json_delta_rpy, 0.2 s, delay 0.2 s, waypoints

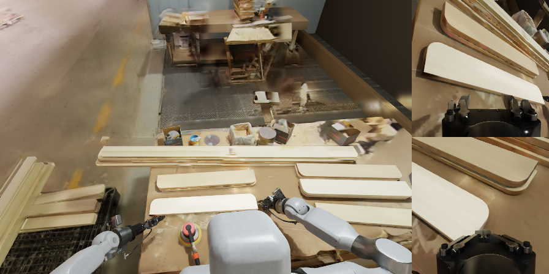R 478 -273 13, 53 36 -77, 56 -83 0, 0. L 389 264 108, 56 -61 -56, -10 -72 69, 57. Camera -99 48 1164, 70 -4 -71, -8 -100 -2

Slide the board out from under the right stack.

{"right": {"position": {"x": 0.0, "y": 28.2, "z": 3.4}, "rotation": {"roll": 0.4, "pitch": -0.5, "yaw": 0.2}}, "left": {"position": {"x": 10.4, "y": 24.6, "z": -4.8}, "rotation": {"roll": -7.4, "pitch": -0.3, "yaw": 3.7}, "grip": 0.64}}
